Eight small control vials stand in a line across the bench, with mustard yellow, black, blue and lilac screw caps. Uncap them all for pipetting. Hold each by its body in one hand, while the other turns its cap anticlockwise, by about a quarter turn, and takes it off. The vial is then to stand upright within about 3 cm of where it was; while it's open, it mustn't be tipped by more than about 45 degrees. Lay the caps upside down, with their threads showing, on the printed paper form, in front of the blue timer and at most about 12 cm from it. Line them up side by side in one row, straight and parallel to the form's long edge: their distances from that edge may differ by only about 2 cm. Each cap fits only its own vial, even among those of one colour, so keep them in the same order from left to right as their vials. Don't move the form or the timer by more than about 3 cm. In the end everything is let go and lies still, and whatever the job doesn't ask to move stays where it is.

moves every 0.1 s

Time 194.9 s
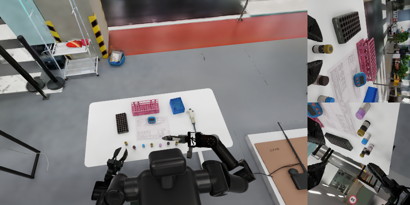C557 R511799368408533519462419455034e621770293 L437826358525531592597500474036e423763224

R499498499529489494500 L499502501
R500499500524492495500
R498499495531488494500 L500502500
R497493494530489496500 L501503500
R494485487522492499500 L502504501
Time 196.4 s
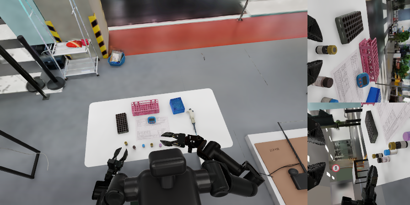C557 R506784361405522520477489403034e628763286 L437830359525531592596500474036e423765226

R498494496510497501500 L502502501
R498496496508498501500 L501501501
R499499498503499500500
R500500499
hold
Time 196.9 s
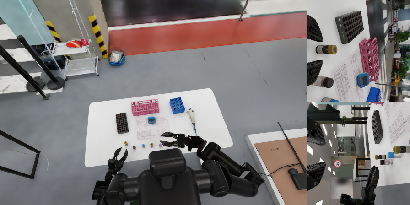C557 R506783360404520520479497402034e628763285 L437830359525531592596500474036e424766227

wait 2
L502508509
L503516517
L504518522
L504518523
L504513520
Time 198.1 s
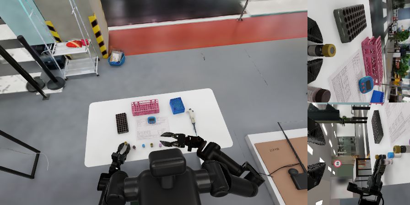C557 R506783360404520519480497402034e628763285 L440839372526530592596500473026e426776238

L500501501500500501480
L500500501500500500488
L502486500500500500488
L504472499500500500488
L515459498501503500490
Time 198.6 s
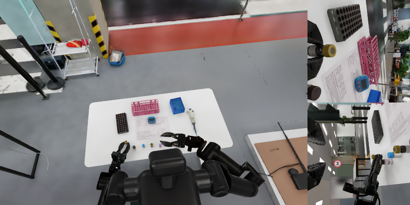C557 R506783360404520519480497402034e628763285 L442832372526531591596499473022e424774236

L525456496500505499490
L535460495501510496490
L541465494502515494490
L538477493501515494490
L535482494501513495490
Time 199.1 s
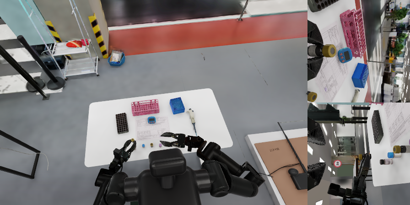C557 R506783360404520519480497402034e628763285 L460816369547526584588492454022e418768234

L531487495501511495490
L532486496501511495490
L534486495501511495490
L533486495501511496490
L533487495501512496490
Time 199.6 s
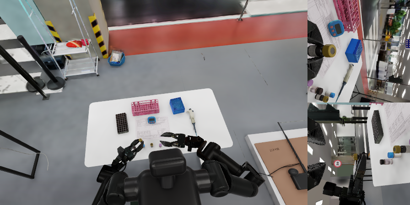C557 R506783360404520519480497402034e628763285 L476809367565520574576486437022e415769239

L534486496501512495490
L532487496501511495490
L531485495501511495490
L532484495501512495490
L530484496501511496490
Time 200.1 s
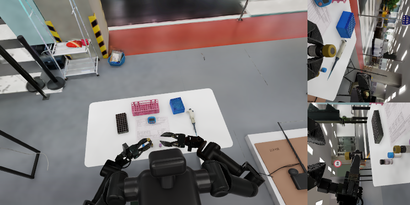C557 R506783360404520519480497402034e628763285 L492802364580513559560481423022e414773246

L530481496501513495490
L532478494502516493490
L526480496502517493490
L520484498501516493490
L510491501501509496490
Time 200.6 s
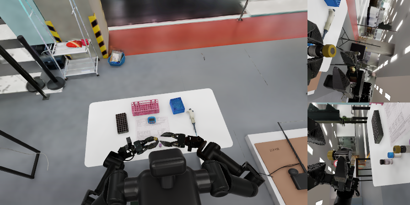C557 R506783360404520519480497402034e628763285 L505793362593502536535477409022e414777258

L503498502
hold
hold
hold
R492504501
R484509503 L500499500
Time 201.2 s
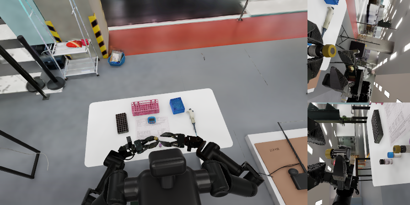C557 R504784360404520519480497402034e627764286 L505793362594501535534477409022e414777259

R483509504
R485506504
R488504503
R490503503
R494503502500500500475
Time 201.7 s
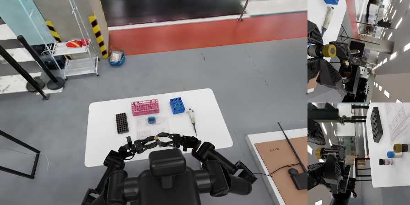C557 R498786362404520519480497402032e622769289 L505792362594501535534477409022e414777259

R496502502500501500475
R498501501500501500481
R498500501500500500489
R499500500497492501489 L501500499503508499490
R499500499494485502489 L501500498506516499490
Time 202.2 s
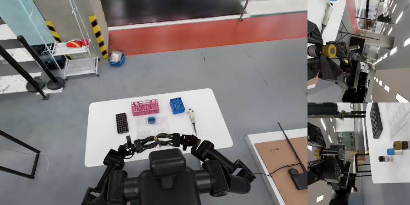C557 R497787361403520511488494401022e621770292 L505792361596500527526479406022e415778263

R499500501494483502490 L501499500507518498490
R499500502494483502490 L501500501507517498490
R499500502493482502490 L501501502507517498490
R499500503493482502490 L500500502507517498490
R498500503493483501490 L500501503507517498490
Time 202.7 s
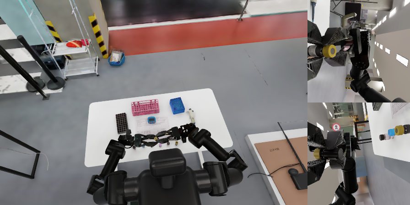C557 R497786360404515476521482404022e614771308 L505792359600494494493492401022e419781281

R498501503493483501490 L500501502507517498490
R498499502493483502490 L500501502507517499490
R498498502493483502490 L500501502507518499490
R497496503496490501490 L500501503504510499490
R496495504 L501501504e496493512
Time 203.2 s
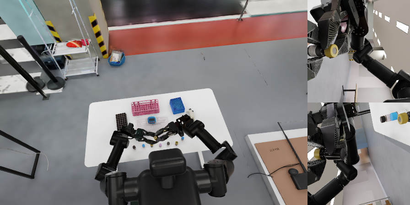C557 R497785360413509452544474414022e604771322 L505792360595493468468502405022e426781298

R496494501e505491509 L500502501e490493505
R495493501e506489509 L500502500
R497495500
R498497500
hold
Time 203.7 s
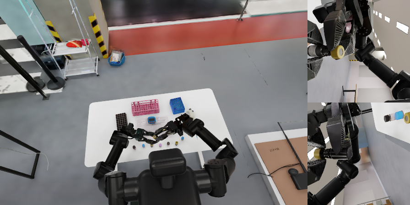C557 R496782361413509452545474414022e605768324 L505792360595494468468502405022e424779299

hold
hold
hold
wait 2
R499497506503508499490 L490506502499493502490
R498495511506515498490 L479512503498486503490
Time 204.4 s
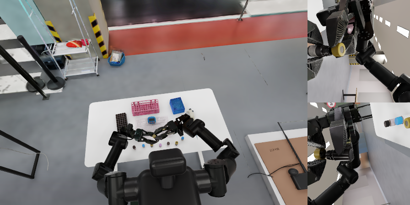C557 R495782363409511460537476410022e607768323 L503793361597495475475501403022e421779296

R498495512507517498490 L470517502497483504490
R496496512507517498490 L471517502497482504490
R495498512507518499490 L470516502498482504490
R495498512507517499490 L469516502497482504490
R495499512507517498490 L469516503497482504490
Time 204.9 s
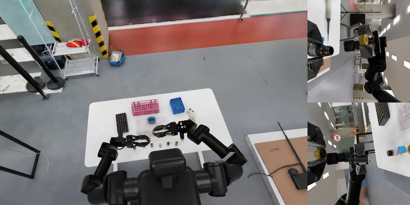C557 R493781371402518493505487401022e615768313 L488802363600502508508495400022e410776278

R495498514507518498490 L469516503498482504490
R494499512507517498490 L470516503498482504490
R494499512507517498490 L470517502497482504490
R497498506481514503490 L470517502497482504490
R498498498455511510490 L470517503497482504490
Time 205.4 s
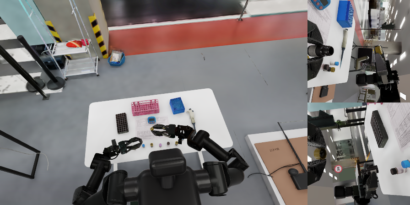C557 R491781377404521519476473407022e615771307 L472810366591510540541493409022e405770263

R500496501447511512490 L470517503497482505490
R501498503447512511490 L470518503497482505490
R502498504447512511490 L471518502498483504490
R501499504449511511490e485511497 L471519503498483504490
R502501504467507507490e494504498 L483511501498489502490
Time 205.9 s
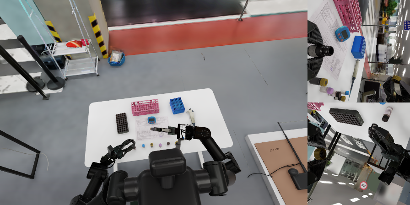C557 R491780377404520519475408469022e606778305 L458819369574518565567493426022e405767252

R501504502465508507490 L484511501498489502490
R499502500452510510490 L477516504498485504490
R498503498446511511490 L474522502497482504490
R499503498446511511490 L475522503497482504490
R493513503464510508490 L481519502497484503490
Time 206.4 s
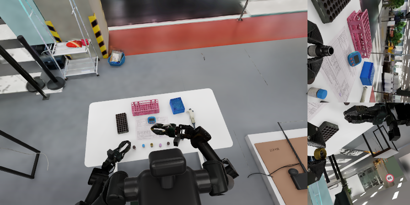C557 R491781378404520520493414551022e602782299 L446828371551526582586496448022e408767245

R487525510482509504490 L486516501498486503490
R487528512489507502490 L490512501499488502490
R488529512489507501490 L492512500498489502490
R488530514489508501490 L494511500498489502490
R486531514489507502490 L496511500498489502490
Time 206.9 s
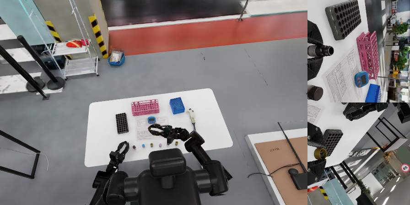C557 R485795385407523529504427569022e593786295 L440834372530530591595499469022e414770241

R490521509493504501490 L499508499499493501490
R491521510493505500490 L501507499
R489525514490508501490 L499509499
R486529513489508502490e488502505 L499510500
R486529513488508502490e490501508 L500506500500499500514
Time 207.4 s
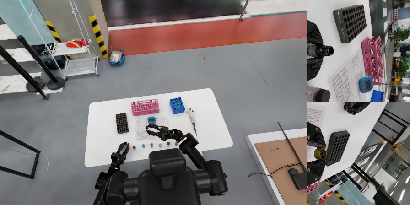C557 R479808391410526536514440579022e586788296 L439839372526531592596500473022e417772241

R487532514487508501490 L501503500500499500514
R488524511490507501490 L501501500500500500512
R488524511489508501490 L500500500500500500506
R488528514486510501490e487500509 L500500499
R490519508490507501490e497498512
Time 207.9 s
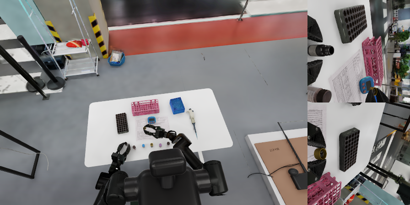C557 R474821397415533542527458587022e578789299 L440839372525531592596500473035e417772240

R492516506490506501490 L498497491
R492521509486510501490 L496495484
R490521509484512502490 L500495478499501501500
R491517508484512503490e488499510 L506494476500502501500
R493515508484512502490e493497513 L512495479500503500500
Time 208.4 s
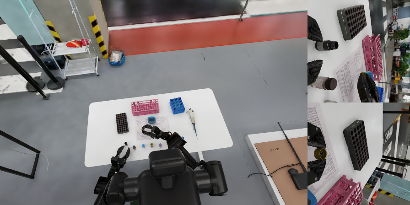C557 R470831401423542548545482588022e572789302 L441837363527531591596500472035e416768235

R494514506485510500490 L513497483
R492510504486510502490 L513497488500503500500
R494509504487509502490 L513498489500503500500
R497508504493505501490e500496513 L511499491500503500500
R497506505e510495516 L511499492500503500500
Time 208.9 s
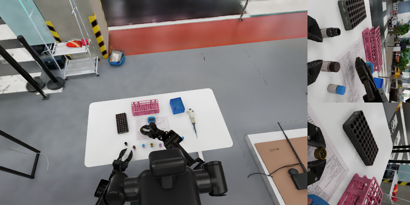C557 R468836403428550549556500583022e566788306 L447835358531531590595500468035e416765232

R499508503 L509500494500504500500
R497507501 L508500495500504500500
R497506502 L506500495
R496506502e507495513 L507500495499503500500
R496506501e509494516 L507500495499503500500
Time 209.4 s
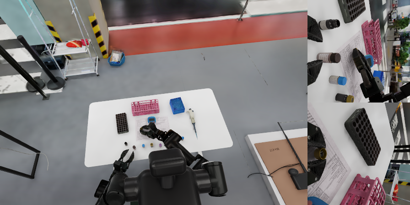C557 R466839404428549549556500583022e569787310 L450835356536531588593500462035e415764231

R499508502 L506500496500503500500
R499507501500500499514 L507501496500503500500
R501507499499501499507 L507501496500503500500
R501506498499501499505e506497507 L504501498
R499501499e506497507 L502501499
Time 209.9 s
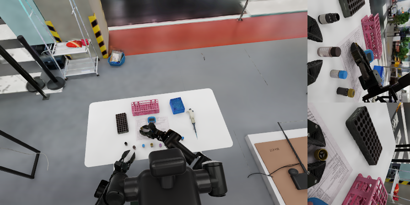C557 R466840405429550549557500582028e570786313 L453835355539531587591500459035e415764232

hold
hold
hold
hold
hold
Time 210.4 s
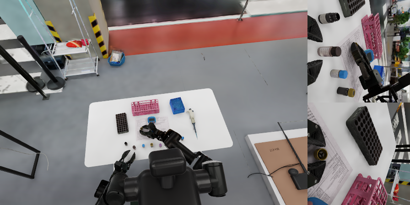C557 R466841405429550549557500582028e571785314 L453835355539531587591500459035e415764232

hold
hold
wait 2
R502489499 L505505510
R503477499 L509509519
R507466495506495500505 L510509520
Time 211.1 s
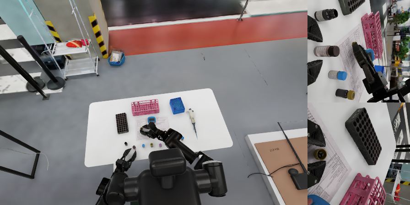C557 R467836404429550549556499583029e574785314 L455837359539530587591500459035e416767234

R511463491512490499505e537493505 L508507516
R511477491510492499500e532493506 L505505510
R511478487509491499500 L503503506
R515476482511490498500 L502503504
R517479486510491498500 L502503504
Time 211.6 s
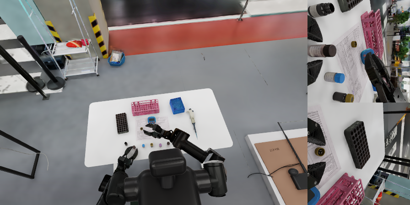C557 R475824398423545546542481589033e591781315 L457839363539530587591500459035e418771238

R516481482509491499500 L501502503499500500474
R520480480511490499500 L501502501499500500474
R518484482510491499500 L501500501500500500480
R518485481510491498500 L500500500500500500487
R520482479511490498500 L500500500500500500487
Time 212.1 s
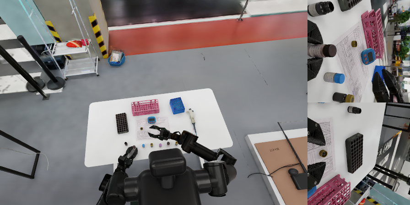C557 R486816390417539540527464590033e606775311 L458839364540531587591500458023e418771238

R519485482509491498500 L500500500500500500487
R518485481509491499500 L501495500500501499490
R521483479511490499500 L502489500500502498490
R520487482510491498500 L500489500
R520486482510491498500 L504486499500504499490
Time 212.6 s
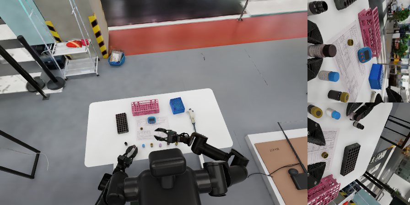C557 R496809380413536533511448585033e620766308 L459836364543530585590498456023e416770238

R521483479511490498500 L508483499500507497490
R520486483509492498500 L506483500501506497490
R519484483511491498500e517482491 L510482500500506497490
R521482480513488498500e518478492 L518478499500507496490
R515488487509492499500 L513484500501505498490
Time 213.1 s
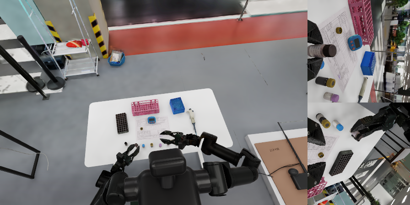C557 R507802371409534525495433574033e630755304 L465826364554527580584494446023e411767240

R512491491509492498500 L514486499500506498490
R513488487513489498500 L520483499500508496490
R511491493531485493500 L525477501501509495490
R503496499547482490500 L526479500501509495490
R499497500551481490500 L527479499501509496490
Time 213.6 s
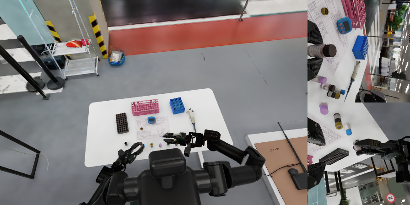C557 R511800367408534519472408526033e633750305 L476817363566522571575488434023e409766243

R499497502552481490500 L527479499501509496490
R498496500552481490500 L527478500501509495490
R498496499552481490500 L527479500500509495490
R497496498551481490500e501501494 L527479499500509495490
R497497497551481490500e501503493 L527479499501509496490
